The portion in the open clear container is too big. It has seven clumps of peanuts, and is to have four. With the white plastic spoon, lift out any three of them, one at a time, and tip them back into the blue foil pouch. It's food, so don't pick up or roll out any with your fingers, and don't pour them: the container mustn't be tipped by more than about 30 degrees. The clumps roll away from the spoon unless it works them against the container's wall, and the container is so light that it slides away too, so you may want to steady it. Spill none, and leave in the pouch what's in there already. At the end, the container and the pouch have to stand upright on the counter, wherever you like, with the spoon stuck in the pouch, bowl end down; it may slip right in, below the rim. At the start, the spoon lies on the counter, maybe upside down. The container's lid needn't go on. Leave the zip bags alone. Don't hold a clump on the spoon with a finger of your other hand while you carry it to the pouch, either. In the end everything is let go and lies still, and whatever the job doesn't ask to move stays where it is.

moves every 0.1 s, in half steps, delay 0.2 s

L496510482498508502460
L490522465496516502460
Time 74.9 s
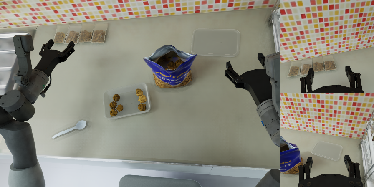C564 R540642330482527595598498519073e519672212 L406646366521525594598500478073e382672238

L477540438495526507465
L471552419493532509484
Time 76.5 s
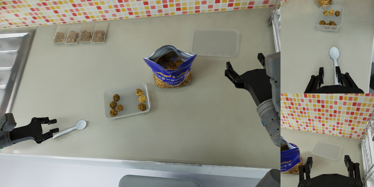C564 R540642330482527595598498519073e519672212 L389683304581548534538501408028e337643201

L497508490e476464505
L497508492
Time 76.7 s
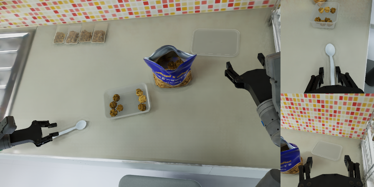C564 R540642330482527595598498519073e519672212 L389684302581549531535500406028e336640201

L500504498
hold
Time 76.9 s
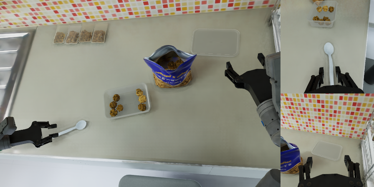C564 R540642330482527595598498519073e519672212 L389685301581550529534500406028e333637202

hold
hold
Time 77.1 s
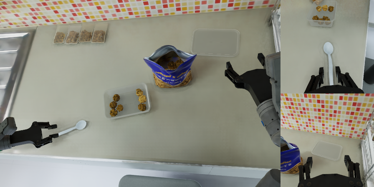C564 R540642330482527595598498519073e519672212 L389685301581550529534500406028e333637202

hold
L498514496
L495528494
L495534492
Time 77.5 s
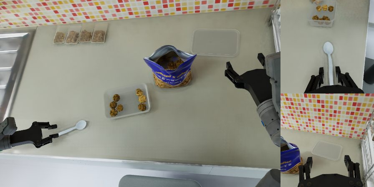C564 R540642330482527595598498519073e519672212 L389686301581550529534500406028e333637202

L495532494e486478504
L498524496e483472508
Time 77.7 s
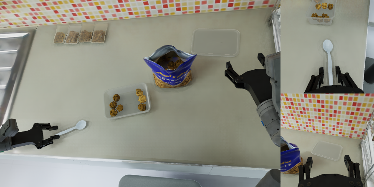C564 R540642330482527595598498519073e519672212 L388688300581550529534500406028e333637202

L497524492
L499512494
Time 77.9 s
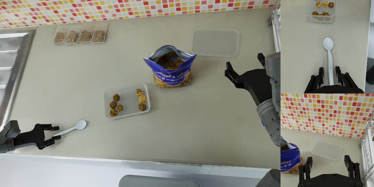C564 R540642330482527595598498519073e519672212 L388691300581550530534501406028e332636203

L500504498
hold
